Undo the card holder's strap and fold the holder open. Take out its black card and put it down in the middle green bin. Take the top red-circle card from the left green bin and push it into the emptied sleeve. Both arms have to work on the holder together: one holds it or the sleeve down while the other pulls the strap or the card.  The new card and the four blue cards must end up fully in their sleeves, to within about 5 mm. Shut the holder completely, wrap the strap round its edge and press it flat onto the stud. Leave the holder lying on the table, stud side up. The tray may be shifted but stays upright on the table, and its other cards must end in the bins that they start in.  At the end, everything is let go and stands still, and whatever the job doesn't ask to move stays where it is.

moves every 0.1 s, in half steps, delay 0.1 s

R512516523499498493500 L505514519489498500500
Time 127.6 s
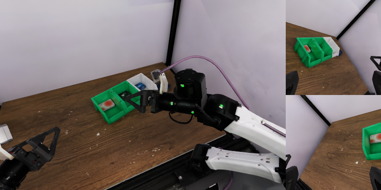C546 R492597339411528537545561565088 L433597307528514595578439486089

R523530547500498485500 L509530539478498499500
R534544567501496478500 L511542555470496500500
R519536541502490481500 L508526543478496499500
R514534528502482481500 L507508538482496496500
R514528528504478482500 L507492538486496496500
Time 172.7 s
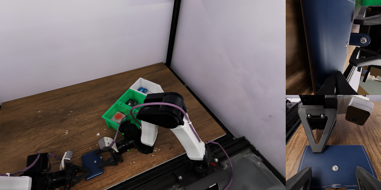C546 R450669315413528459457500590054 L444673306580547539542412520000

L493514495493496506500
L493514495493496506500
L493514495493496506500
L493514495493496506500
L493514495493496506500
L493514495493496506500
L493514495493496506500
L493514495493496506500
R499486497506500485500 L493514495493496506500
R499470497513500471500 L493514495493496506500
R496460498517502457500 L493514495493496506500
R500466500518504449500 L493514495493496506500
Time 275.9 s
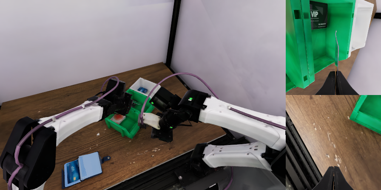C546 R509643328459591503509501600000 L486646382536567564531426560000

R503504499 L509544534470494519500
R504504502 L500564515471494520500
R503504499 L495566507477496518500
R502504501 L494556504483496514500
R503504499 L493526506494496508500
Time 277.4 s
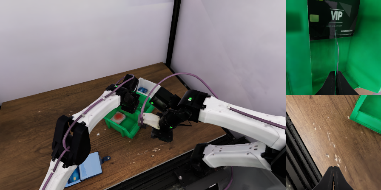C546 R509643328460592503510501600000 L489664387525586544539449577000

L500492515508498501500
L500492515508498501500
L500492515508498501500
L500492515508498501500
L503492514506498501500
L503492512507498499500
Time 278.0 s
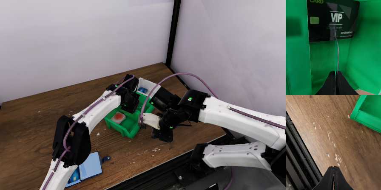C546 R509643328460592503510501600000 L488664387524586545539449577000

L505492509
L503496503
hold
L500502496
L501502494
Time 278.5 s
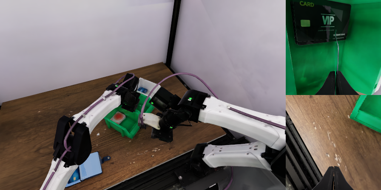C546 R509643328460592503510501600000 L488663389524584548538446575000

L501500494
L501490498
L503486499
L502486501
L500486500
L500486500501502498514
L500488500501502498512
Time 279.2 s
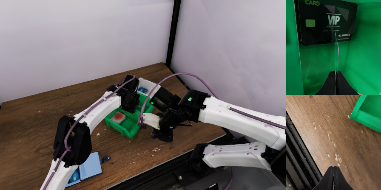C546 R509643328460592503510501600000 L488665389523585547538447576002

L500488500501502498511
L499496493
L499496493
L496496494
L496498494
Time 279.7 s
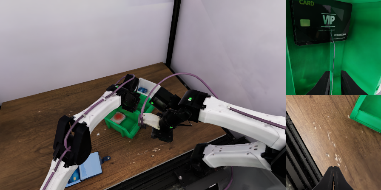C546 R509643328460592503510501600000 L489664389524584548538446575012

L497498497
hold
hold
hold
L497472492508500497500
L493442486516500494500
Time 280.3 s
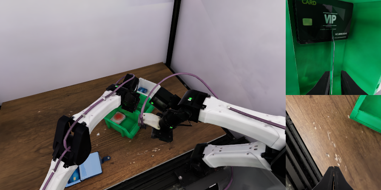C546 R509643328460592503510501600000 L488663388524585548538447575012

L490430483518500493500
L490412487530500487500
L493408497541500481500
L489428491547500477500
L489430495556500472500
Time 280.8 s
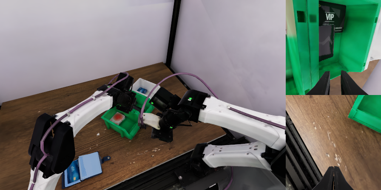C546 R509643328460592503510501600000 L483652379527579554536439571012

L477436497551500474500
L465442496542502479500
L459448499533502484500
L443458495526502490500
L436470487520502494500
